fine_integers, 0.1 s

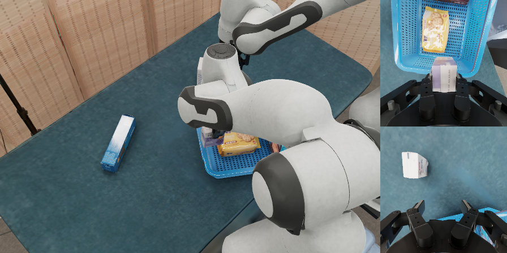R 527 -154 178, 1 1 -100, -76 -65 -1, 73. L 371 73 200, 0 1 -100, -89 46 1, 37. Camera -54 565 1174, 41 -38 -83, -68 -73 0
52725,-15378,17822,-28445,13055,-22,7311,37138,7253,20017,-16314,26791,183,3743

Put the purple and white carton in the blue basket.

59351,-15805,16182,-28212,13963,59,7303,33226,5884,19680,-14828,27663,-20,2744
